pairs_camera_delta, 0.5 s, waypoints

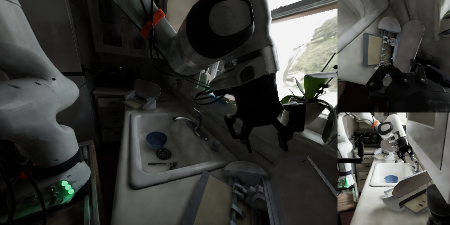R 233 85 259, 32 93 16, 87 -23 -43, 62. Camera 441, 11 -90 -42

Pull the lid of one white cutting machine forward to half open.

position x=+30 y=+6 z=-39 rotation rx=+3.5 ry=+11.1 rz=+4.1 grip=+2
